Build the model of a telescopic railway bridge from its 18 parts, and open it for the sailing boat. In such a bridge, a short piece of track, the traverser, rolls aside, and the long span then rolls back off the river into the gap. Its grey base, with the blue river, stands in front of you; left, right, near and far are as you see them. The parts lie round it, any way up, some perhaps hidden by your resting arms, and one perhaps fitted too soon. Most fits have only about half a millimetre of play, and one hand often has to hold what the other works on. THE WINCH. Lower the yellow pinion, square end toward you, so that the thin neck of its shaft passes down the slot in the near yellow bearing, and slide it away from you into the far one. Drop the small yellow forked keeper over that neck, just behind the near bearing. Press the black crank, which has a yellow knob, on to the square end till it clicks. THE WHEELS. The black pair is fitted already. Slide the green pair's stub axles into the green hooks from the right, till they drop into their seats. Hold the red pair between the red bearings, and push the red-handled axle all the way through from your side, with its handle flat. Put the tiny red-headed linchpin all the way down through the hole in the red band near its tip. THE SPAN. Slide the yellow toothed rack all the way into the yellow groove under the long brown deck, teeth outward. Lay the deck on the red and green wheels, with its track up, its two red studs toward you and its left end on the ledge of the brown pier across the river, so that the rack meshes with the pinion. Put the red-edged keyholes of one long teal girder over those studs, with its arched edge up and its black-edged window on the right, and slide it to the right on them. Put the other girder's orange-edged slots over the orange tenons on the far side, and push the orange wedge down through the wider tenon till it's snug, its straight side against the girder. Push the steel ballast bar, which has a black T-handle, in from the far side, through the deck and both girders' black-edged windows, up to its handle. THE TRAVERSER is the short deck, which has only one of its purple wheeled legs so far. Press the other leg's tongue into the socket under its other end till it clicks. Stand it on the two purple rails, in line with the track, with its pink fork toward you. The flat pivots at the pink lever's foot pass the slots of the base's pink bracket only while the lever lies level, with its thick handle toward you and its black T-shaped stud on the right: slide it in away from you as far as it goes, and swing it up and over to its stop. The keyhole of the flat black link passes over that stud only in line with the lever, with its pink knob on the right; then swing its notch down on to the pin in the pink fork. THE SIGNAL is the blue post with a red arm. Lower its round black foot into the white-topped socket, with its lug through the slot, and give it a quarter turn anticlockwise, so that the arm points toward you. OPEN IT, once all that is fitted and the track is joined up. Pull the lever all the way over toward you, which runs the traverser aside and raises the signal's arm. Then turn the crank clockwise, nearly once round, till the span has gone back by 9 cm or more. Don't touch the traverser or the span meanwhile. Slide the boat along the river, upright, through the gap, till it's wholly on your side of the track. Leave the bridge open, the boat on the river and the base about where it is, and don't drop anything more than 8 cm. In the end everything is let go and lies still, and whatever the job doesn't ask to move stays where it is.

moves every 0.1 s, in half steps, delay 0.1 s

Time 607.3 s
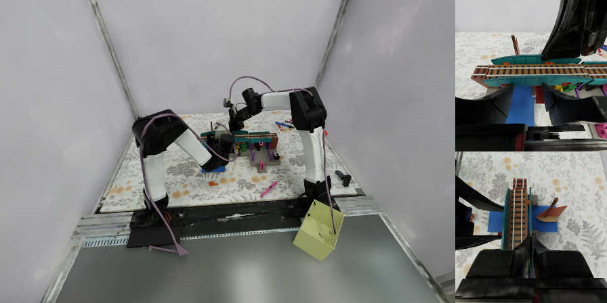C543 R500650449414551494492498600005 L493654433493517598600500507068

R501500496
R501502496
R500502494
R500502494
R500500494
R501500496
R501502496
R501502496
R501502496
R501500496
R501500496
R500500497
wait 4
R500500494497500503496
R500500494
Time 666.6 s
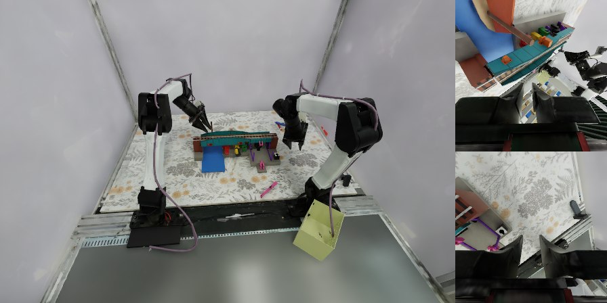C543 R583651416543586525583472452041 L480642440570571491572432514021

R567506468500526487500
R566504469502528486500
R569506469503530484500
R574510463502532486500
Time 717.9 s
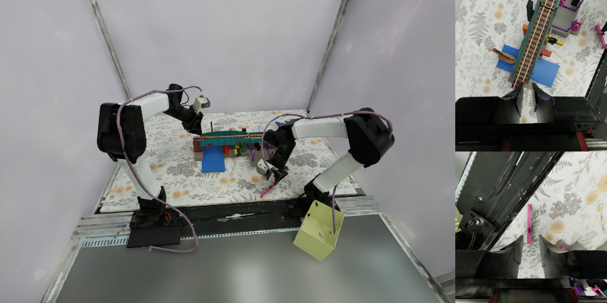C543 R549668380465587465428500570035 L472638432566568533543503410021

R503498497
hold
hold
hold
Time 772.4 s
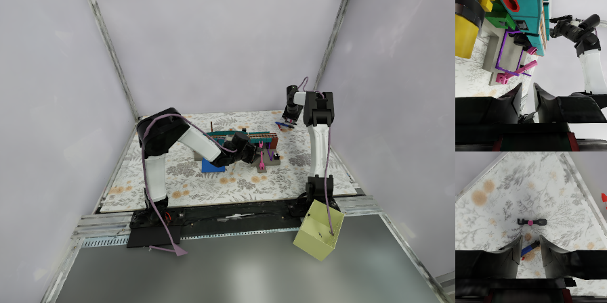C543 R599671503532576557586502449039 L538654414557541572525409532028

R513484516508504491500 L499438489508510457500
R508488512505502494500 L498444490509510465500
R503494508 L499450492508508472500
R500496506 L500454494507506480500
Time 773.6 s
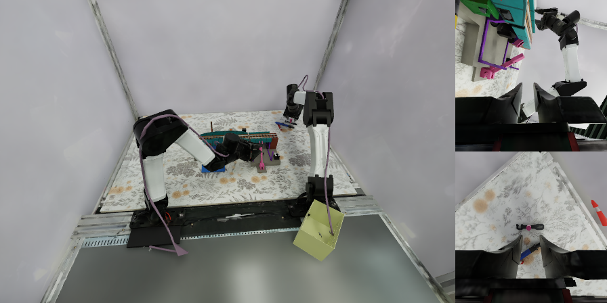C543 R601669505536572559585500448039 L538645413566526570508404528028

L499506502
L499506502
L499506502
L499506502
L500506500
L500506500
L500506500
L500506500
L500504500
L500504500
L500504500
L500504500
L500504500
L499504502
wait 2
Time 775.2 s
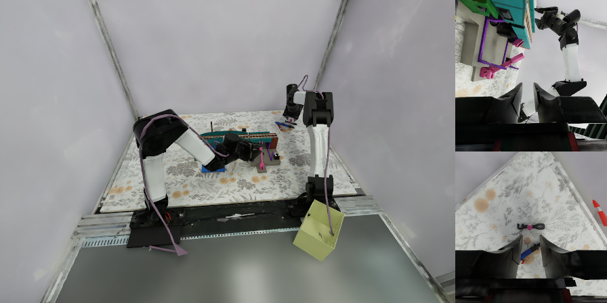C543 R601669505536572559585500448039 L538646413566527570508405528028

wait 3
R502504501
R503508505
R505512507
R505516510
R505518512
R507518516
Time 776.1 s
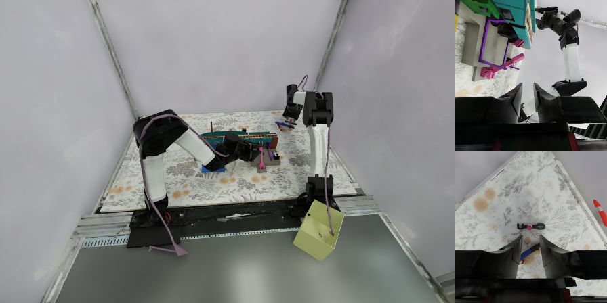C543 R601671505536573558586500448039 L538646413566527570509405529028

R508514518
R510512519
R510508516
R510504513
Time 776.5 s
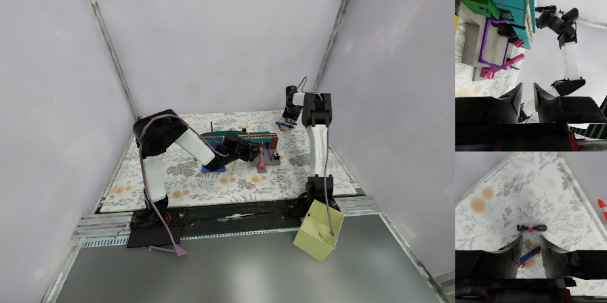C543 R601673507535573558586500448039 L538646413566527570509405529028

R509502511
R511500509
R511500509
R511500509
R509500508
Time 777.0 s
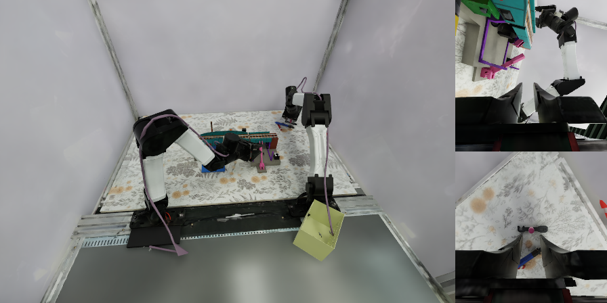C543 R601673507535573558586500448039 L538646413566527570509405529028

R506500505
R505500504
R504498501
R504498501
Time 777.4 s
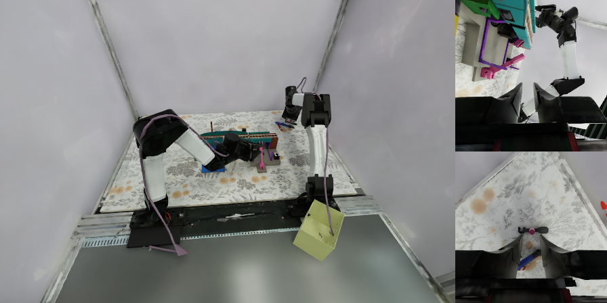C543 R601673508535573559586500449039 L538646413566527570509405529028

R504498501
R505502504
R505504507
R503508508
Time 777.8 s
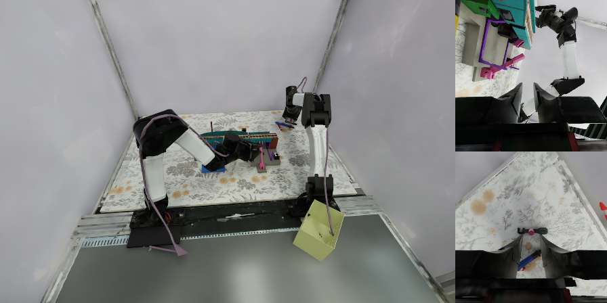C543 R602673508535573559586500448039 L538646413566527570509405529028

R505510510
R503508505
R502504504
hold
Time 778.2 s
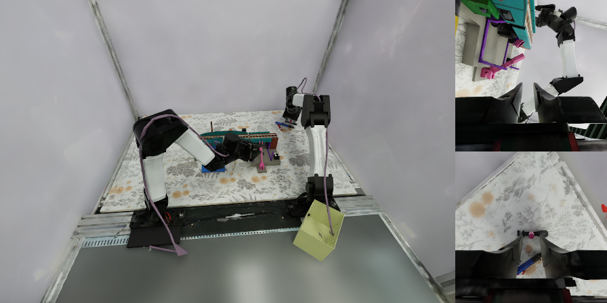C543 R602674509535573559586500448039 L538646413566527570509405529028

hold
hold
R498502499500500500461
R498502499500500500461
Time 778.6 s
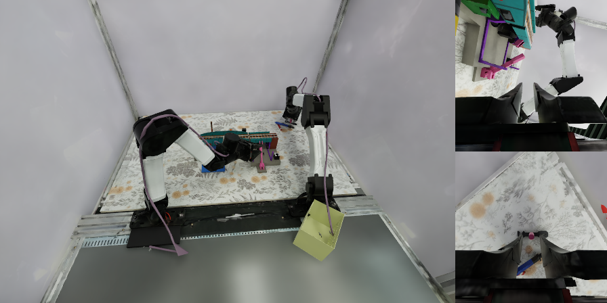C543 R602674510535572559586500448027 L538646413566527570509405529028

R498502499500500500474
R498502499500500500490
R498502499500500500490
R498502499500500500490
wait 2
R500504497
R500504497
R500504497
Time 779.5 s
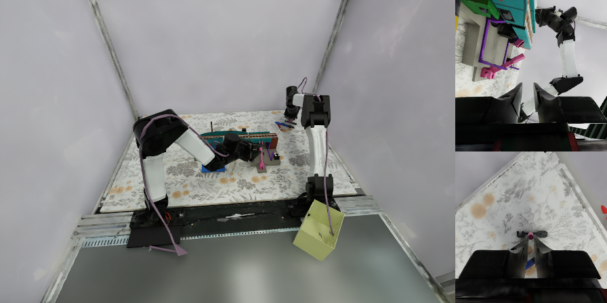C543 R602674510535572560586500448011 L538646413566527570509405529028

R498504496
R500504494
R501504496
R501502496
R501502496
R498502496
R498502496
R498502496
R501502496
R501502496
R501502496
R500502497
R501502496
R500502497
R500502497
R498502496
R500502497
R501502496
R501502496
R500502497
R500494497
R501484496
R500464494499500502490
R498446490499500504490
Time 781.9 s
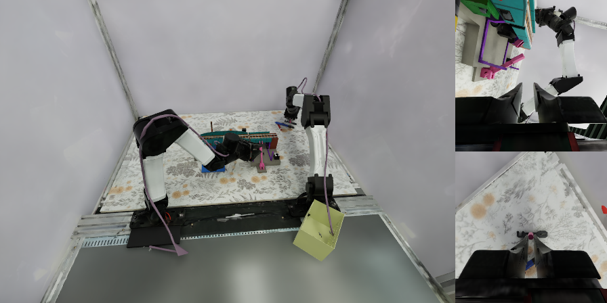C543 R602674510535572560586500448011 L538646413566527570509405528028

R491426474501498517490
R484408463506496529490
R477394454515498541490
R472384452522500551490
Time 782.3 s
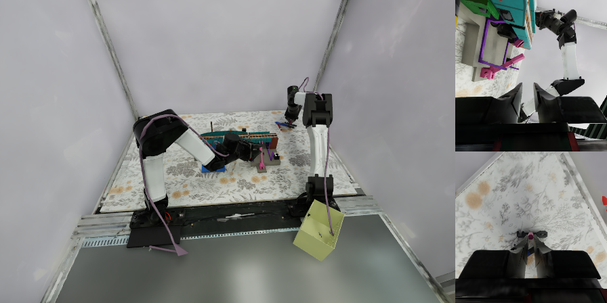C543 R601671501528579554586504449011 L538646413566527570509405528028

R467388456524502555490
R458402456523502559490
R454416458520504559490
R451426455517504560490
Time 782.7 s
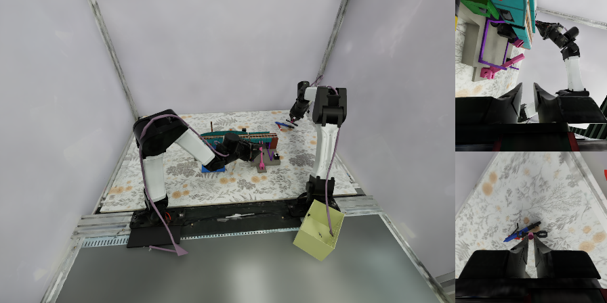C543 R598662490510582556580527447011 L538646413566527570509405528028

R453426457516506561490
R453424457516508561490
R454422458514510560490
R456422457512510560490
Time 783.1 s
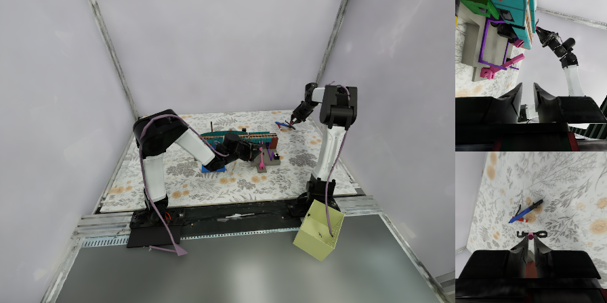C543 R593658478491583555567546442011 L538646413566527570509405528028

R454422458510510559490
R454426455509510560490
R452430448506508561490
R452430446503508561490
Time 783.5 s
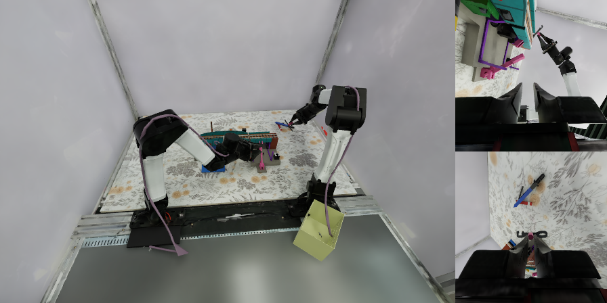C543 R588653468474579555549560437011 L538646413566527570509405528028

R452428446503508561490
R453428444502508559490
R450432439502506559490
R448434434500504561490
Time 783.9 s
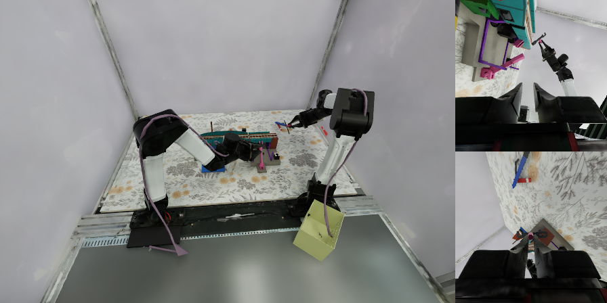C543 R583648457458573554528567431011 L538646413566527570509405528028

R444440433502502559490
R442442432503500558490
R451446453505498546490
R451454458510494540490
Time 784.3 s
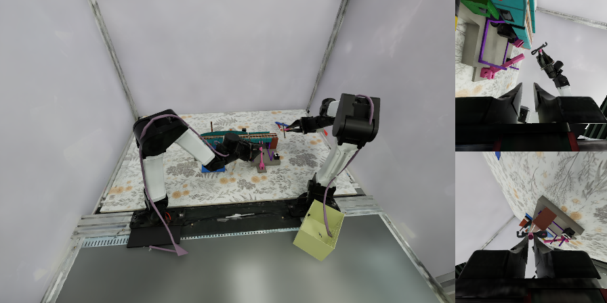C543 R575646444443564551509566426011 L538646413566527570509405528028

R449464461514490536490
R441478449514488536490
R453474465515488529490
R451478474520486520490
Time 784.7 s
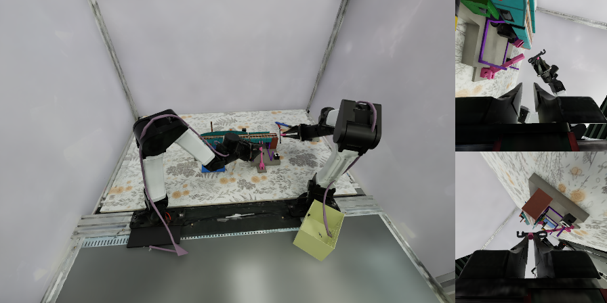C543 R569648434434557548500565424011 L538646413566527570509405528028

R446486480524482515490
R443498475524480512490
R448500481523480510490
R459496496526482507490
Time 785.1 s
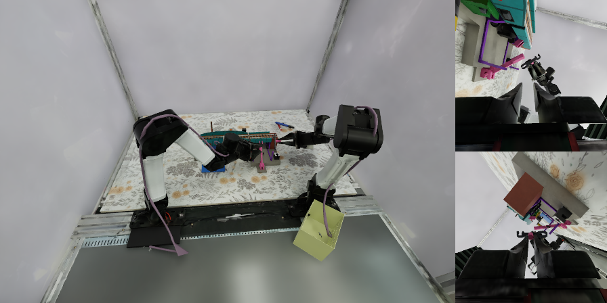C543 R562652428428553545502566425011 L538646413566527570509405528028

R464492506526484504490
R466488503522486505490
R462492499516486506490
R461496496510486506490
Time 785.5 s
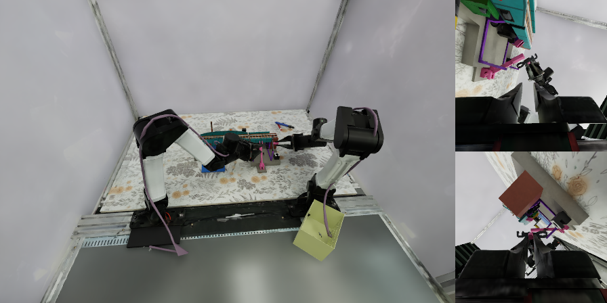C543 R559653428428550548506573432011 L538646413566527570509405528028

R470498495506490508490
R477496502508492507490
R481494510512494505490
R480496511512494505490
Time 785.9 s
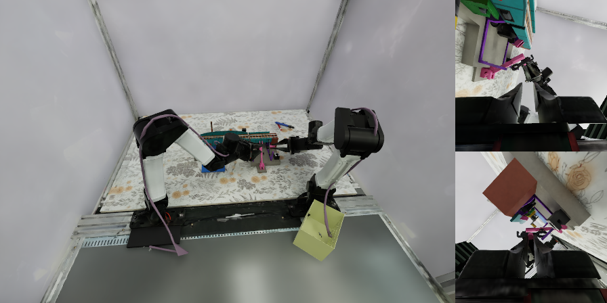C543 R556656425426550545507572431011 L538646413566527570509405528028

R481496513512494505490
R487492515510496503490
R490486518510498503490
R493482518510498503490
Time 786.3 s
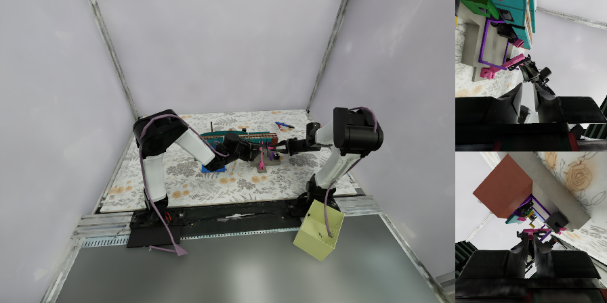C543 R555657425425549544506572431011 L538646413566527570509405528028

R493484515510496503490
R493484515511496502490
R494484513510496501490
R494486513509496502490
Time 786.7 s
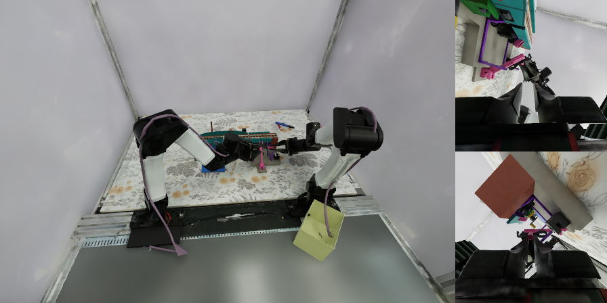C543 R554657426425548545506573432011 L538646413566527570509405528028

R497488510506498502490
R498488511506498502490
R498488509
R498488506
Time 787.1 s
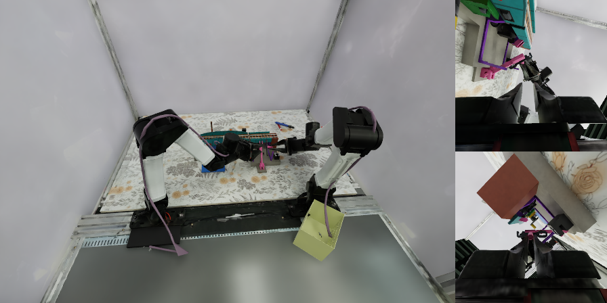C543 R554657426425548545507574433011 L538646413566527570509405528028

R499490504
R499494502
hold
hold
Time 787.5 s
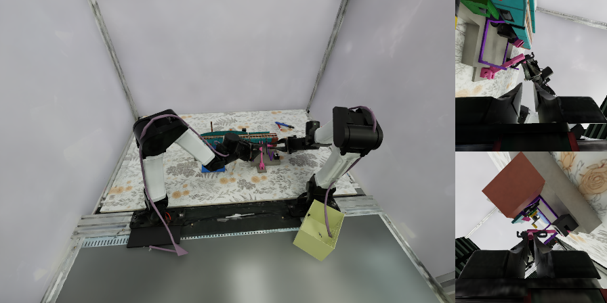C543 R554655427424546546507575434011 L538646413566527570509405528028

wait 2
R498504499
R497506497
R494512495
R492516493
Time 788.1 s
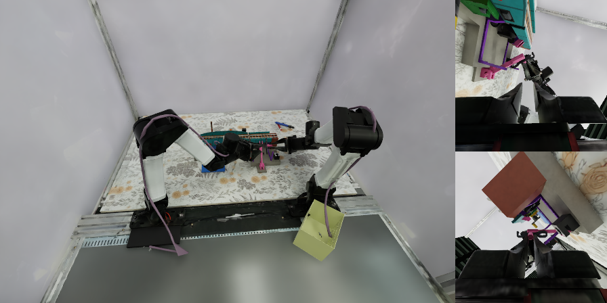C543 R553655427424546545507576435011 L538646413566527570509405528028

R491518492
R491520489
R495520488494504498490
R498520487493504496490
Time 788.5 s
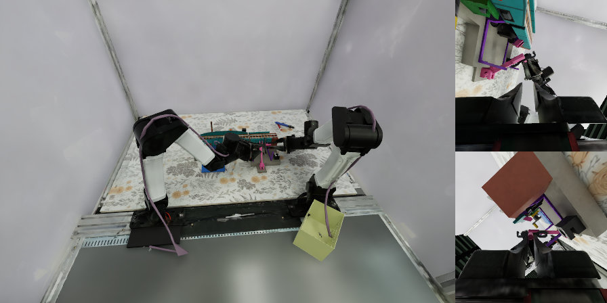C543 R552655427423544545507577436011 L538646413566527570509405528028

R501520490493504496490
R503520490493504496490
R503522490494506495490
R505522491494506495490
R505520491495504496490
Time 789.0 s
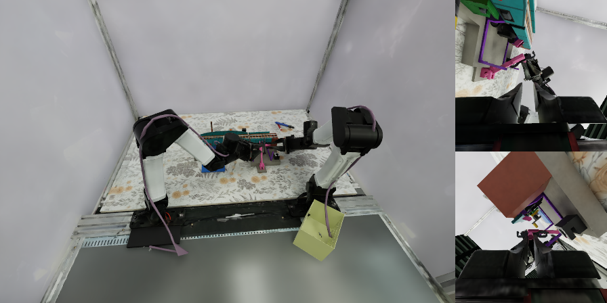C543 R551656427423545545506575435011 L538646413566527570509405528028

R503510497
R503504500
hold
hold
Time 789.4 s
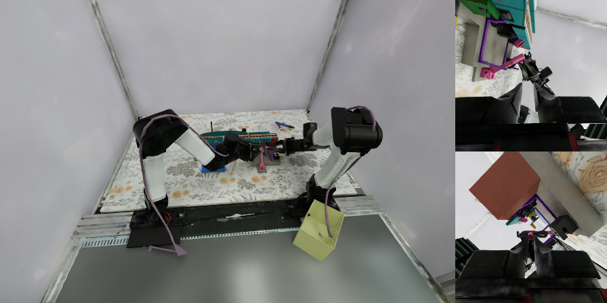C543 R552658426424547545507574434011 L538646413566527570509405528028

hold
hold
hold
R499496502
R499496502
R499496502
R499496502
R499496502
R499496502
R499496502
R499496502
R499496502
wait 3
R497498503
R496498502
R496498502
R497498503
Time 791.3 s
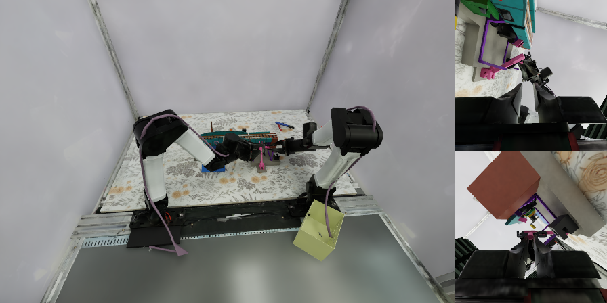C543 R551657426424547545507574434011 L538646413566527570509405528028

R500498506
R502498504
R502498504
R502498504
R502498504
R502498504
hold
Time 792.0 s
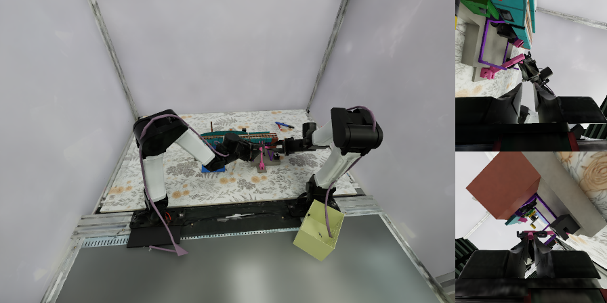C543 R551657426424547545507575434011 L538646413566527570509405528028

hold
R500500503
hold
hold
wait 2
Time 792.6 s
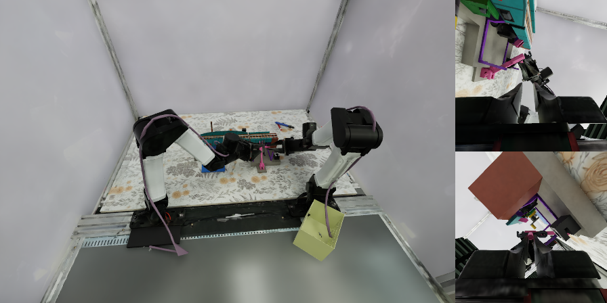C543 R551657426424547545507575434011 L538646413566527570509405528028

hold
hold
R497502500
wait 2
R498504499
R498504499
R498504499
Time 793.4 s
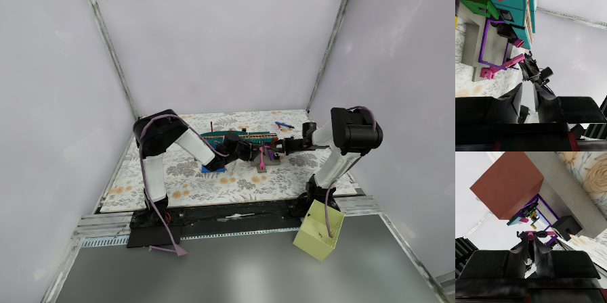C543 R551657427424546546507575435011 L538646413566527570509405528028

R498504499
R498504499
R497502497
R494502498
R494500498
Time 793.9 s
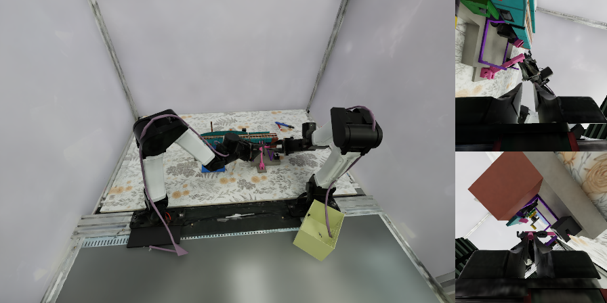C543 R550657427424547545507575434011 L538646413566527570509405528028

R497502497
R497502497
R497502497
R497502497
R497502497
R497502497
R497502497
R498502496
R500500494
R500500494
R500502494
R500502494
R500500494
R500500494
R500502494
R500502494
R500502494
R500502494
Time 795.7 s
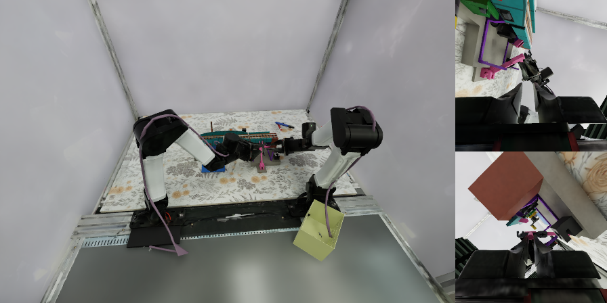C543 R550657427424547546507575435011 L538646413566527570509405528028

R500502494
R500502494
R498500496
hold
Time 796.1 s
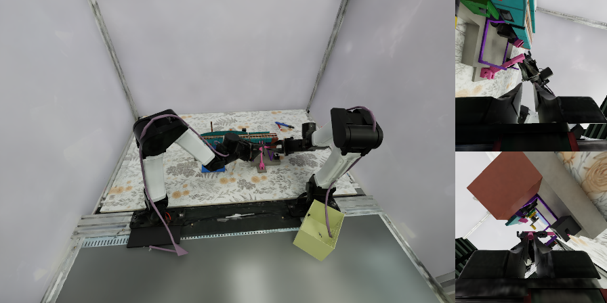C543 R550657426424547546507575435011 L538646413566527570509405528028

hold
hold
hold
hold
R498500499
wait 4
R496500499
R493500499
R494500498
hold
hold
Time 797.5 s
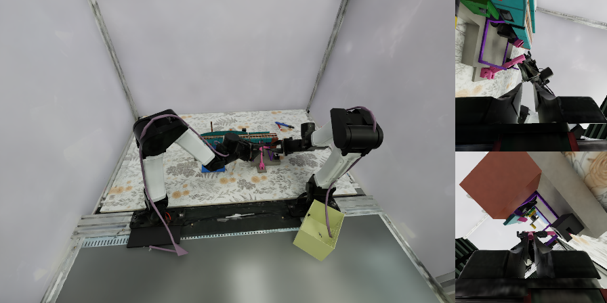C543 R549657426424547545507575434011 L538646413566527570509405528028

hold
R499502502
R499502502
hold
hold
